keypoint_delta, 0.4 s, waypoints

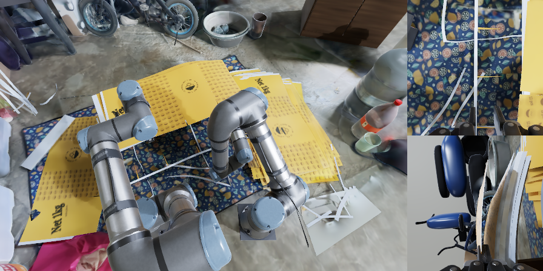R 145 943 726, -20 -1 98, -10 100 -1, 3. L -234 816 462, 0 100 0, -43 0 90, 24. Camera 1208, 0 86 50, 100 0 0

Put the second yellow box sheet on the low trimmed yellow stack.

R484339508558467499573456504 L500500500498500504502500496
